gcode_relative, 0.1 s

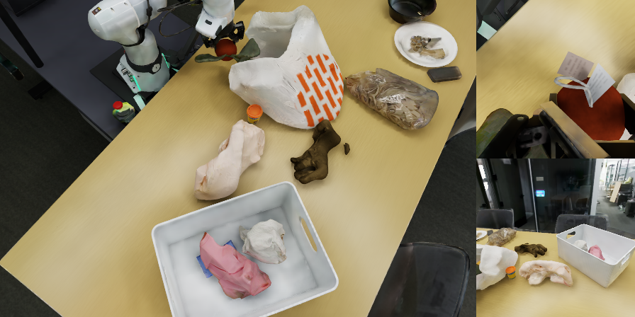R 240 175 106, -10 18 -98, 57 82 10, 62. Camera 859 -461 1012, -30 34 -89, 75 66 0

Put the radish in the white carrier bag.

G91 G1 X11.3 Y6.3 Z-3.4 A-0.1 B-1.2 C-1.8 S22.5
